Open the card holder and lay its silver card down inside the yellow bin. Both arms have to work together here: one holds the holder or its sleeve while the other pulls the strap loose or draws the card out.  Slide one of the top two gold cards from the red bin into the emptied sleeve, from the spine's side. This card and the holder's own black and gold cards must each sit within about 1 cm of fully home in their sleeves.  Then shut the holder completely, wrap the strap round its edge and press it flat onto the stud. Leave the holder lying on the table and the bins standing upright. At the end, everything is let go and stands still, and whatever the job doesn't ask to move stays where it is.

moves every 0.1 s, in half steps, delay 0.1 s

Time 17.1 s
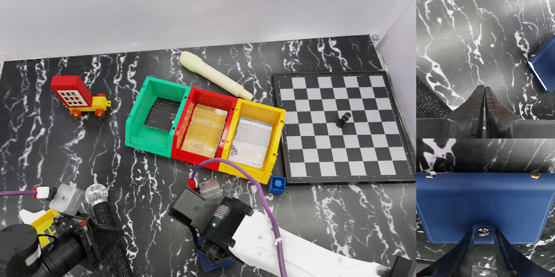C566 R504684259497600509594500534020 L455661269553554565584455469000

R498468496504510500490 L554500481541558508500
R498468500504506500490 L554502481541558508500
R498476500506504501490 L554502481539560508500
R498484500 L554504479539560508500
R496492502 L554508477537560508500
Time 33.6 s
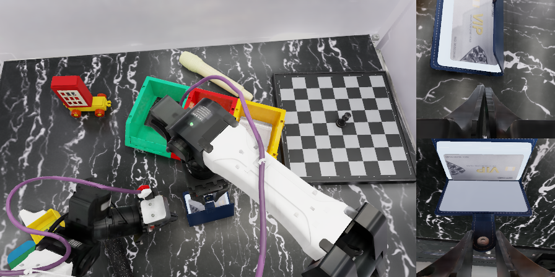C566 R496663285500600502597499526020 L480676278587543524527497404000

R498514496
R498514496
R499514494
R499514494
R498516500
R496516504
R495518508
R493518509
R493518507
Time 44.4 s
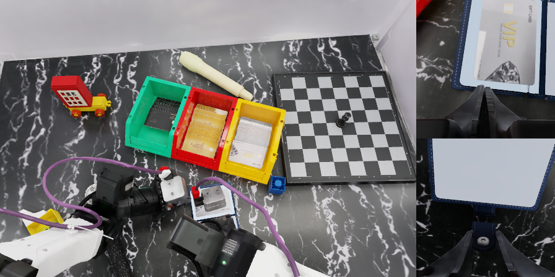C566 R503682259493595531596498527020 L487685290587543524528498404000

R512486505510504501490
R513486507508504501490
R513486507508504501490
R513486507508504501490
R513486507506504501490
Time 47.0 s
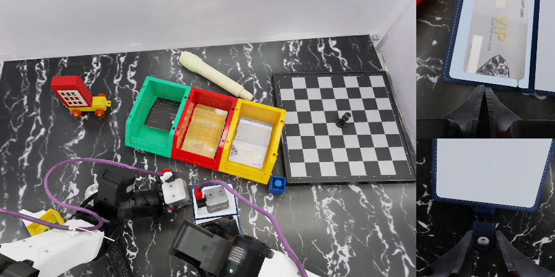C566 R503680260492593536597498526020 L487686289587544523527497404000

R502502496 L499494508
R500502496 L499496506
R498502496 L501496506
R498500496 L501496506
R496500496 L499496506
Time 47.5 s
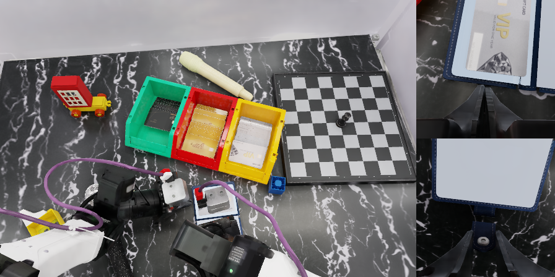C566 R504680259493593536597497526020 L487686289587544523527497404000

L499496506
L499496506
L501496506
L499496506
L499496506
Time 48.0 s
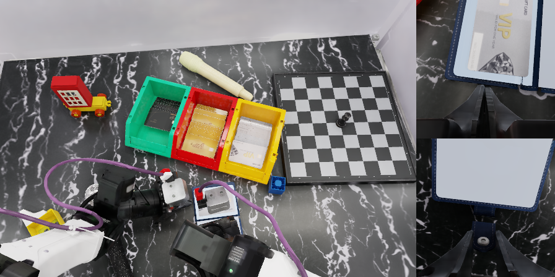C566 R504680259493593535596497526020 L487686289587544523527497404000

L500496504
L500496504
L500496504
R498502502502500502515 L501484506504500496500
R500502502502500502515 L503472508508500497500
R498500502502500502513 L501468512506508497500
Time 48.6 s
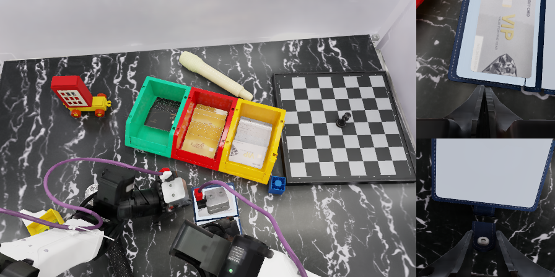C566 R504680259493594535596498527027 L487685289587544523527497404000

L499462516504516498500
R499484506500510500500 L494460518502524498500
R501468508500520500500 L491466505498532500500
R501458512503514492500 L496484484494528501500
R503460512507506485500 L499502468490524501500
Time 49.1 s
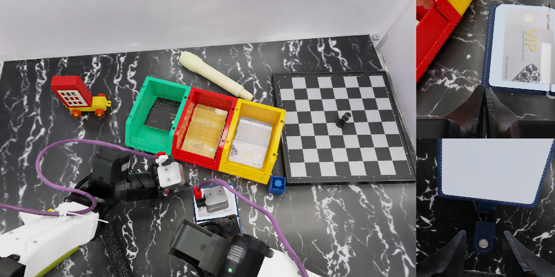C566 R502677259492593535597499525034 L486678297588542521522502402000

R513480511513490473500 L502514460488516501500
R521498510517478467500 L501514464490512499500
R524506506519466464500 L502508474492510499500
R517506508523458464500 L504504476494510497500
R513502513525456464500 L504504480494508497500
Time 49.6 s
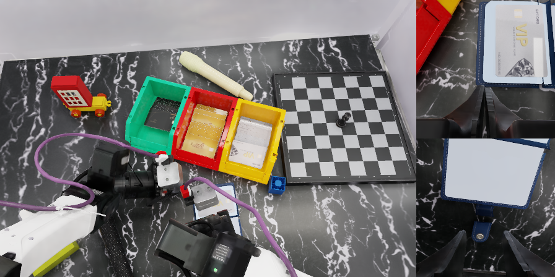C566 R502675261498592540594488533034 L486679295589543514516499401000

R510500517525456464500 L503502486
R508498521527456466500 L503500492
R504496522527454468500 L500502496
R502494522527454468500
R502498522527454468500
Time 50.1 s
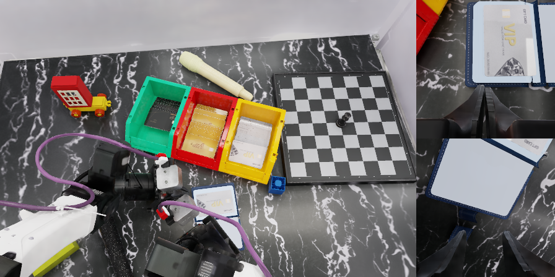C566 R503676261501587549578468554034 L486679293590542510513497401000

R504502520527454466500 L506496499
R506504519527454466500 L510492499
R510508517529454465500 L514486499
R514510517527456464500 L516482501
R515510515523468472500 L516482501
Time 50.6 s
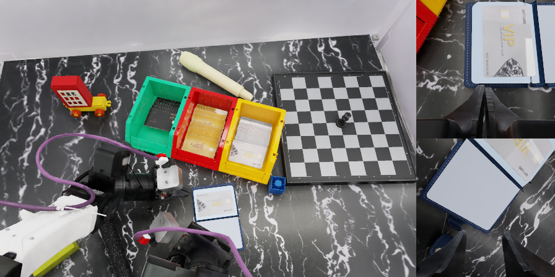C566 R501676263498581559554451569034 L486679292590542510512496401000

R510508517523468474500 L512482505
R508506517525466472500 L507482511
R509508513525460468500 L505482513504494502500
R509508513527456466500 L503482512504494502500
R507506515527454466500 L503482512504494502500
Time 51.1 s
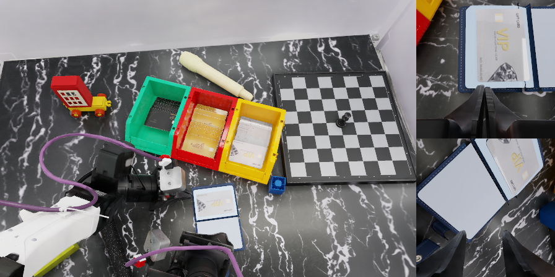C566 R502677265494575566530438573034 L488679291590543508512495401000

R506504517529454469500 L503482512504496500500
R502498518529454471500 L501484510
R500494518529454473500 L501486506
R499486514524468482500 L500492502
R497480512519480492500
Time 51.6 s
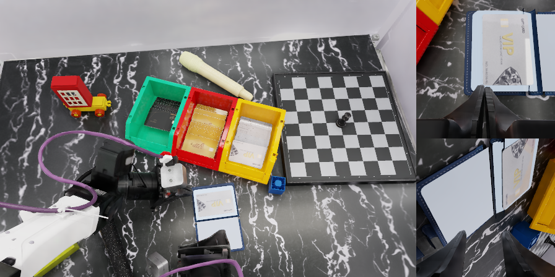C566 R503682267488570571493428569034 L488677293590543511514496401000

R495476508514492499500
R501478506512498501500
R506480503510500501500
R508482503510500503500
R508484501508500503500
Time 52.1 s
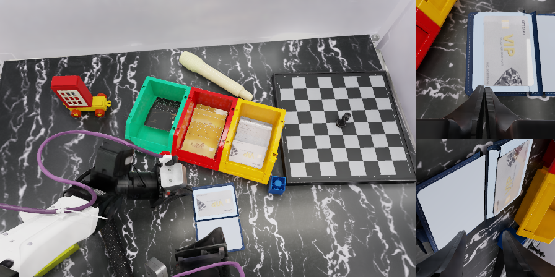C566 R502680268486567573489426566034 L488677293590543511514497401000

R506490501506502503500
R504496500
hold
R502504500
R502506500
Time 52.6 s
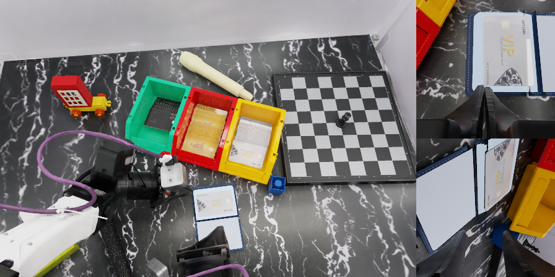C566 R503678268485564575490423564034 L488677293590543511514497401000

R502506498
R502506498
R502506498
R502506498
R500506498
R502506500
R499512508502500500477 L512506503
R496520518504500498477 L522508504
R494528526508500499483 L531512509
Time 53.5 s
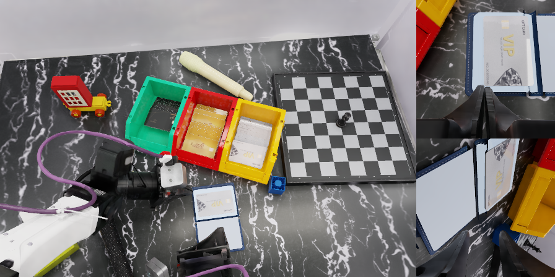C566 R503679268485564575491423564020 L488677293590543511514497401000

R493530531510500499500 L535514513
R493522529510500499500 L526514519
R495512532512500501500 L520510522502496502500
R493506531512500501500 L514508523
R495508530510500501500 L514508523
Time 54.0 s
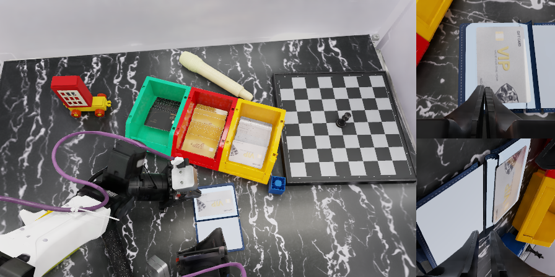C566 R501684271484562577491421561011 L493678292590543509511496401000

R495510528508502499500 L512510521
R498506524506502499500 L510514523
R500502518506500497500 L510516525
R501498514 L508514523
R501498514 L506512519
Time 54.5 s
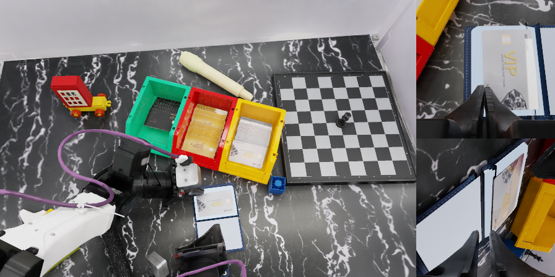C566 R500685273484559579492419559011 L495680294590543509512497401000

R503500512 L505506514
R505500513 L505504514
R505500511 L505504514
R503500506 L503504514
L503504512
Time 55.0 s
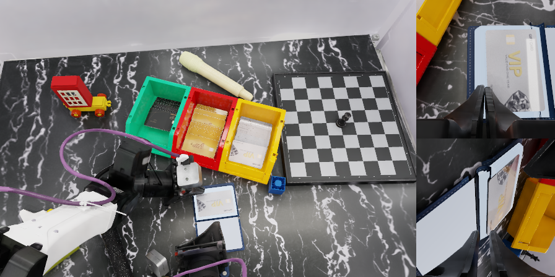C566 R501685274484558580491419557011 L495681295590543510512497401000

L501502508
hold
hold
hold
hold
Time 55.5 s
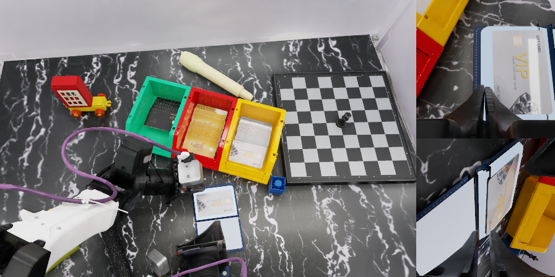C566 R501685275485558580490418557011 L495681296589543511513497401000

hold
L500500502
L500500504
L500500504
hold
L496508498496502500500
L496514496
L496518496494502501500
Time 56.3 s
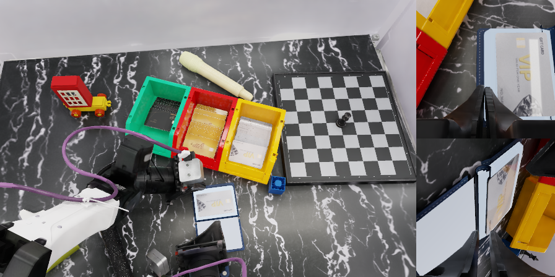C566 R501685275485558580490418557011 L496681297590543511513497401000

L497516494
L495514493
L493520491494502501500
L493522489492502503500
L493526487492502503500
